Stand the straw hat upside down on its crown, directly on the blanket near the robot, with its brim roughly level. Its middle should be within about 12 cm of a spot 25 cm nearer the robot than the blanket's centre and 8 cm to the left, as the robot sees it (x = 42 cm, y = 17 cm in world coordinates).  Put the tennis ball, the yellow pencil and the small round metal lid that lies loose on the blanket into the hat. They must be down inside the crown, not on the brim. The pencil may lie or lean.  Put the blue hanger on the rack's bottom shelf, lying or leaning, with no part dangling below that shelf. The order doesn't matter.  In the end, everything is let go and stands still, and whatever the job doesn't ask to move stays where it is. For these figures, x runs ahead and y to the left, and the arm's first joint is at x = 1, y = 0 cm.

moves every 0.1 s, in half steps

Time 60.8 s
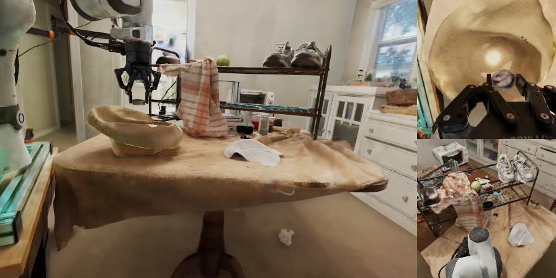C513 R444518435499600502589500546043e387391349

R511492481495508498490
R513492482495508498490
R514494484495508498490
R514494484495508498490
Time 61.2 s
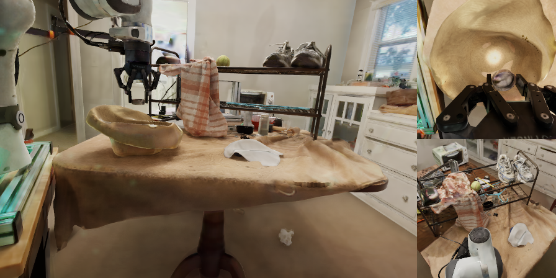C513 R444518434499600502589500545043e386391348

R513494486495506498490
R510494492496504498490
R508494497
R506496501
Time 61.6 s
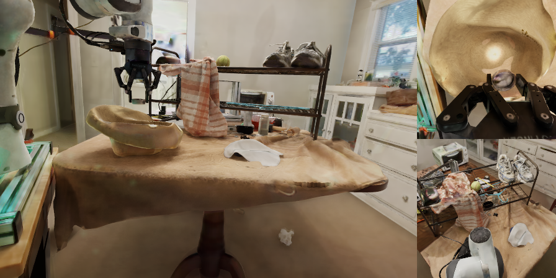C513 R445517433500600500590500543043e386392348

R505498502
R504500502
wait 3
R500522500
R499542502
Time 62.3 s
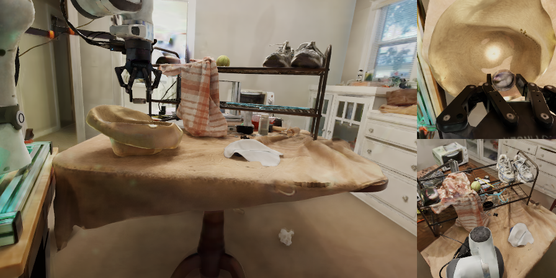C513 R445517433500600500590500543043e386391349

R499570502500502500490
R500594504
R498598504500504500490
R498604504
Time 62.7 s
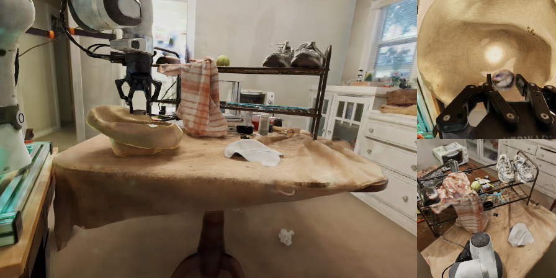C513 R445527432501600499591500542043e389389358

R498604505
R498590505
R500582504
R503572503502500501490
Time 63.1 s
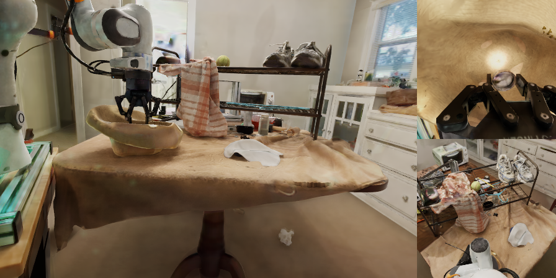C513 R444539433500600499591501541043e394388373

R505564502
R507550499
R510542498
R511534496
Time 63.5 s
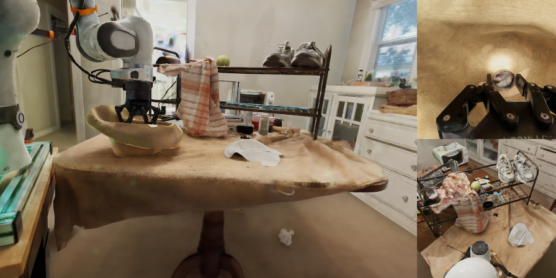C513 R444546433498600499592502540043e395389385

R512528499
R512526499
R511520500
R513520501
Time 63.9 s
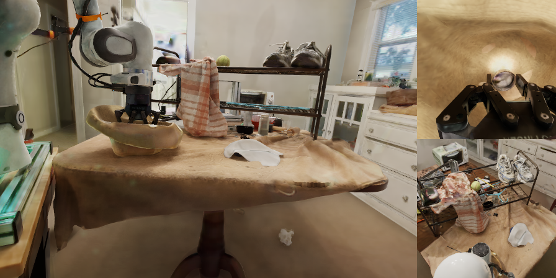C513 R444550433498600499592502540043e395391391

R513520501
R513516499
R516514498
R518512495
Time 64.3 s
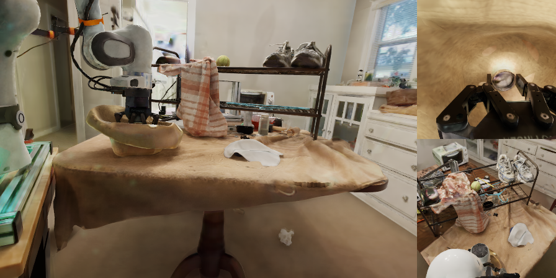C513 R443552433498600499591502541043e395391395

R518508495
R518504495
R518502495502500496514
R517502497502500496513
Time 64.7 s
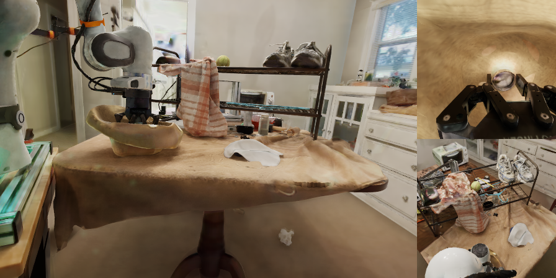C513 R443552433498600498591502541046e395392396

R515502496502500496513
R513502495502500496508
R508502497
R503502497
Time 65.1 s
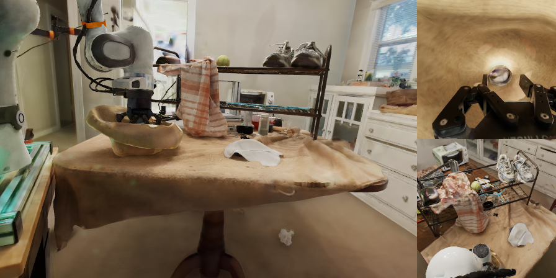C513 R445552433500600499591501541056e395392397

hold
hold
hold
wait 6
R498476499
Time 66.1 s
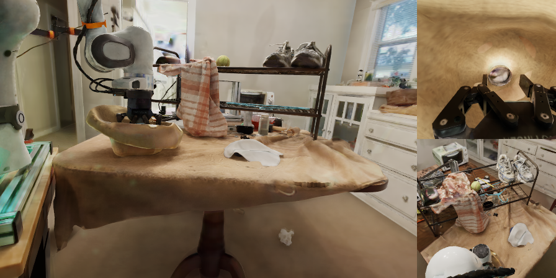C513 R445552433500600499591500541056e395392396

R498454499
R495408502
R484370506505504504500
R481342507506506505500e476490232
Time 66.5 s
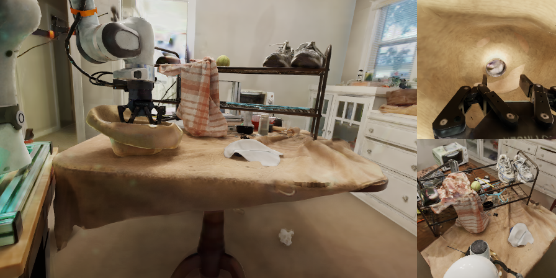C513 R447544433502600496590500543056e395390382

R489322506509506504500
R505320509512508503500
R515326511512508503500
R537342521516510503495
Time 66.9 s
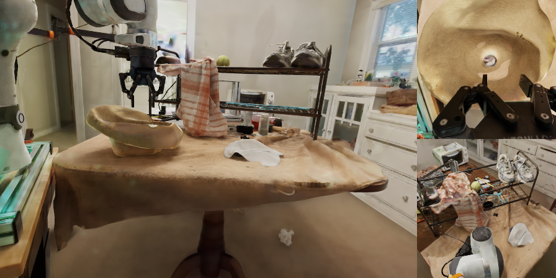C513 R448519436499600503591499541056e390391353

R553358528518512504495
R571380541521514507491e500508476
R582398551522512510500e515498511
R595412556524512511492
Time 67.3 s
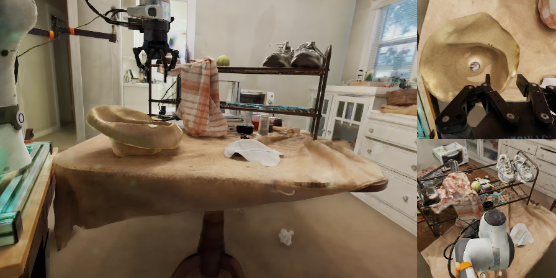C513 R458499444499598518594495534047e389393345

R603420558521512512500
R605424563521512512493
R607424568521510512500
R608424571521510512492
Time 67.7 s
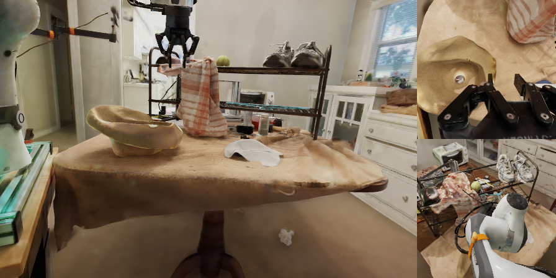C513 R474486453496594534596494527039e394392350

R610424572521510512495e540484600
R600434565517508510493e531484606
R589446560512508508500
R582454557508506506500
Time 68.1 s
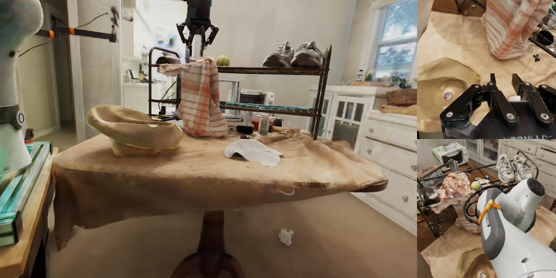C513 R488475462494587548598495521031e398391360

R556472541503504503500
R555474543503504503500
R557474548505504504500
R566468554506504505500
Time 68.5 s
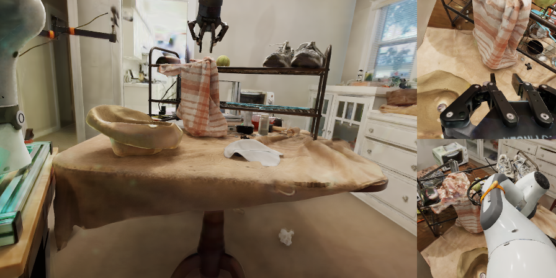C513 R495470469492583556598497518031e399390373

R556476541
R560478547496502498495
R561482559496504498495
R568482564500504500500
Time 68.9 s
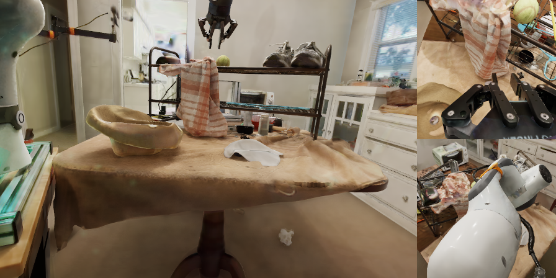C513 R504466477494579561599497515026e397392394

R554494544
R553498548498502504500
R555494558502502505500
R561488569505502504500
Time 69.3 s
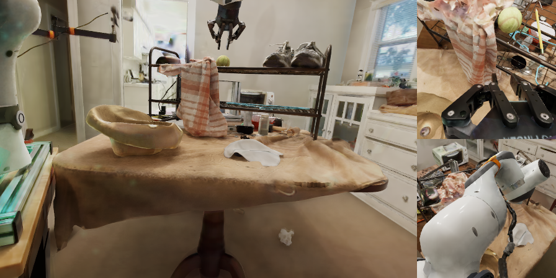C513 R512465485495577564599497512026e401397406

R549492553
R547498556500500504500
R549500566502500505500
R555498578504502506500
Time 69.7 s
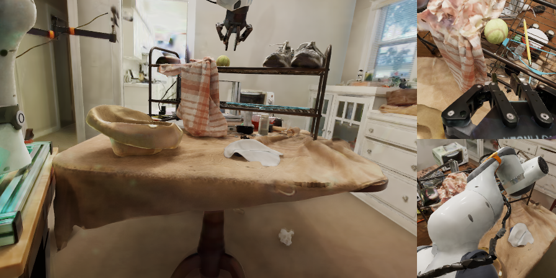C513 R519464493495574567599496511026e407403414

R543500561
R544502564499502506500
R544500573501502507500
R548496579503504508500
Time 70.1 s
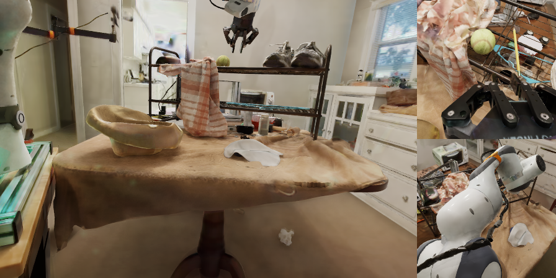C513 R527465502496571570599496509026e415410419

R538498566500502509500
R534500560499502508500
R528500554499502508500
R525496551499502508500
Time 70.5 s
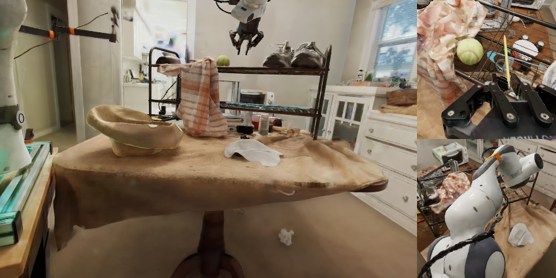C513 R533465509497569573600497508026e421417421

R518496548497500507500
R512496541497500507500
R508496536497500507500
R505496533497500507500
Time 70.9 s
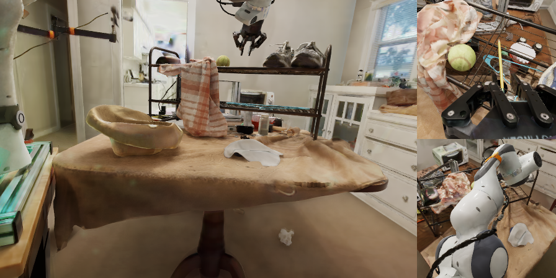C513 R537465513497568573600497507026e426422422

R503496532497500507500
R501496531498500505500
R499498530498500505500
R495498526497500507500
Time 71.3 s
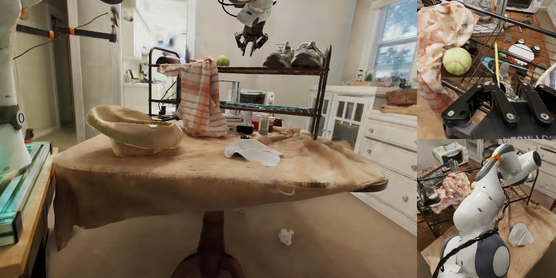C513 R539465515497567574600497507026e429425422

R492498523497500507500
R489496519497500507500
R488496517495500506500
R486496516495498506500
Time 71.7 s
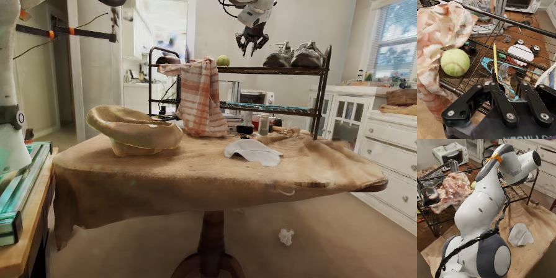C513 R539465516497567574600498506026e430426422

R484496515495498506500
R488498512496500505500
R493500506
hold
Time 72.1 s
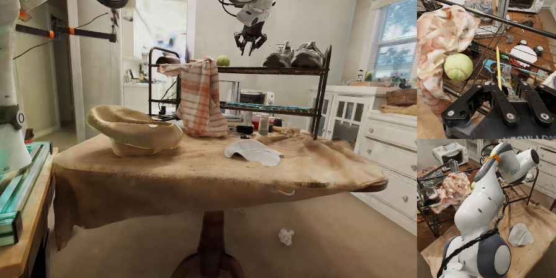C513 R538465518495567574600500507026e430427423

R499502497
R501502494
R501502494
R501502494
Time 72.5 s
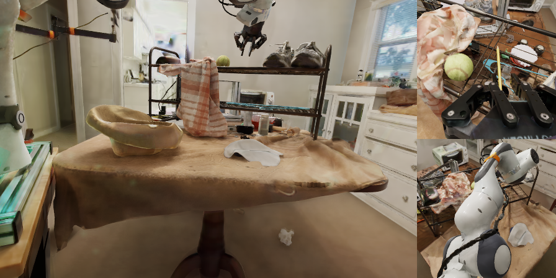C513 R538465518495568573600501507026e430428423

R500500496
hold
hold
hold
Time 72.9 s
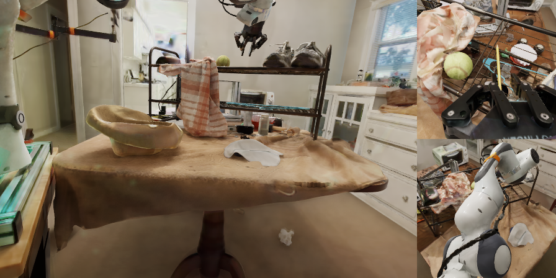C513 R538465517495568573600500507026e430428423

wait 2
R498510510497502501500
R500518520494506499500
R501536538487512499500
R504546550484516497500
R509544548486516496500
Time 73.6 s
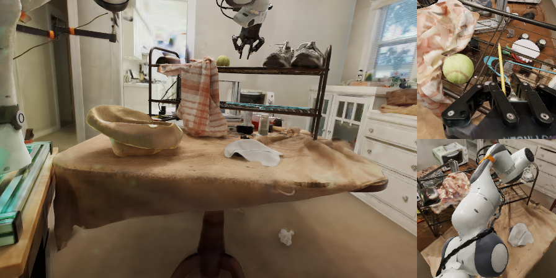C513 R536469521497572569600502503026e430429425

R511546543488514497500
R516542532491512496500
R521536522491512496500
R520530520494510495500
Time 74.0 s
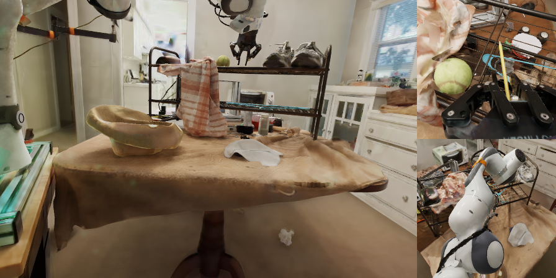C513 R536475526499576565600503498026e430433428

R518524515496508494500
R515522511498506495500
R514520508500504496500
R513516506500504496500
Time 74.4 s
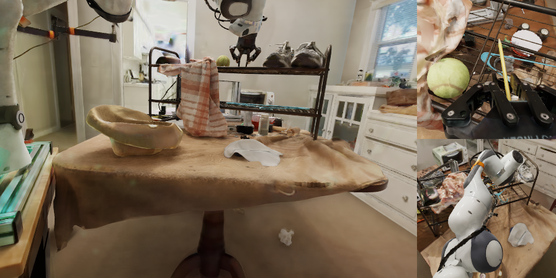C513 R536478527500577564600502497026e430435429

R513514506502504496500
R513514506502504496500
R513512506502504496500
R511510505502504496500
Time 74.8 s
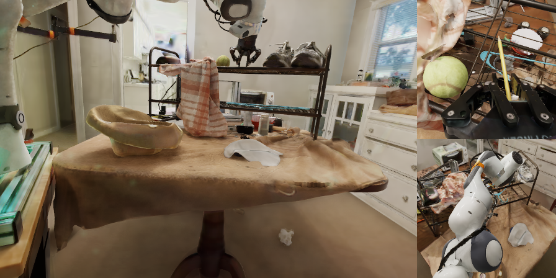C513 R537480527501577563600502496026e430436429

R510508507502504496500
R510504507502504495500
R510504507502504495500
R508504506
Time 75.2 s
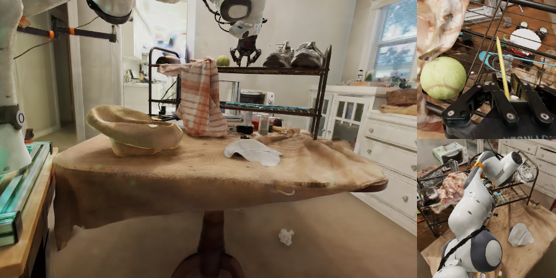C513 R538480527502577563600501496026e430436429

R505506504503502499474
R504504502503502499474
R503502499502500501476
R500498500502500501485
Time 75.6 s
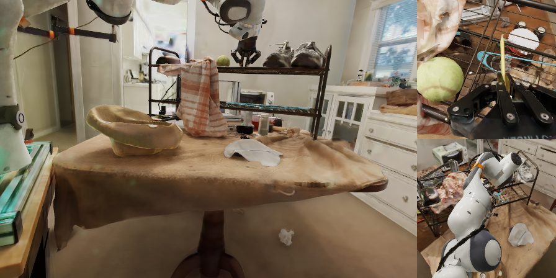C513 R538481527504577563600500494007e430436429

R497498501502498501493
R497496501502498501493
R497496501502498501493
hold
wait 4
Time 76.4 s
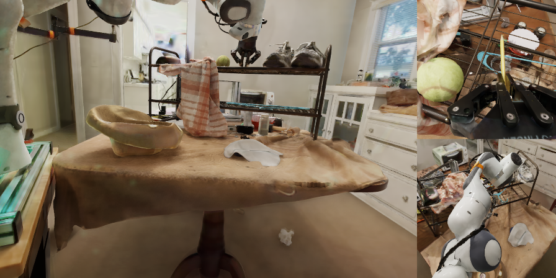C513 R538481527503577564600500494007e430436429

hold
hold
hold
R499476493
R498454484
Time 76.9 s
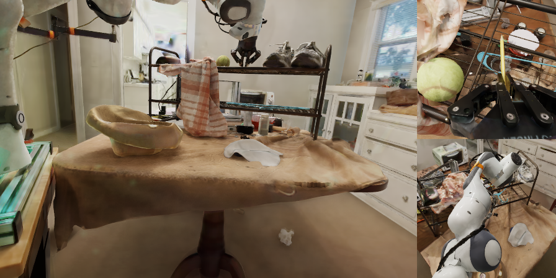C513 R538480527503577564600500495007e430435429

R496410470
R494376455
R477374424495488498493
R462390399491478496493
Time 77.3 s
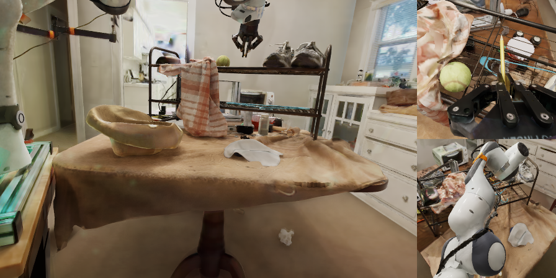C513 R537463522501575566600499499007e429429425

R450438392490470493493
R443480393490466493493
R441512403489466495493
R436526409487466494493
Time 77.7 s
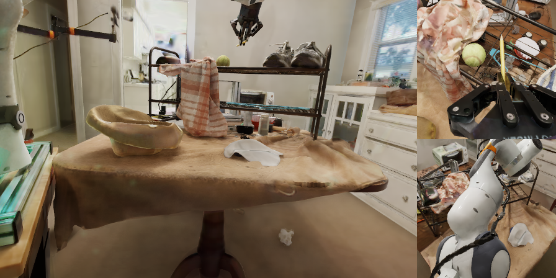C513 R531456507493577563598495517007e425419420

R433528410488466492493
R435524411488468492493
R432518408490468493493
R432516403490466493493
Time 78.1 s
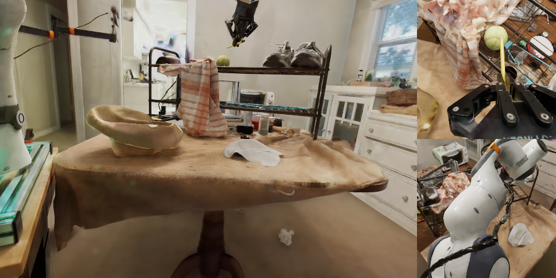C513 R523460496485580558593492535007e420413417

R436516405490468493493
R436518405490466493493
R433520406490466493493
R437520412492468494493
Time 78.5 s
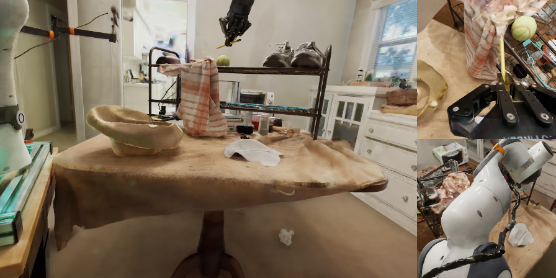C513 R515462485478582552585490552007e415407413

R434522413490466493493
R431526414491464491493
R437524421491468491493e461458451
R434528422491468491493e460458447
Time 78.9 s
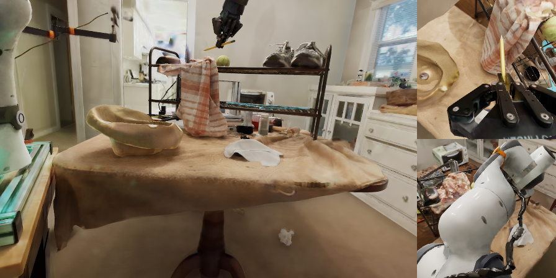C513 R506466474472585545573489567007e410402408

R434530422491466491493
R441528432493468492493
R439534435493468490493
R439540435492466488493
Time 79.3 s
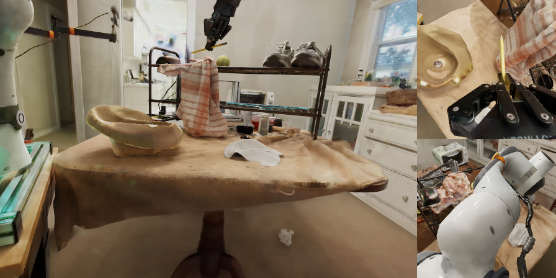C513 R496470465466587536559490580007e406397402

R446538440492470488493
R442542443494468489493
R441544442494468489493
R446542445494470489493
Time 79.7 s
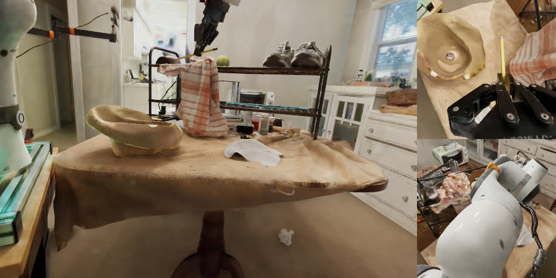C513 R486476459463589527542490590007e402393396

R443546446495470487493
R443548448495468487493
R445546451495470487493
R443550452495468487493
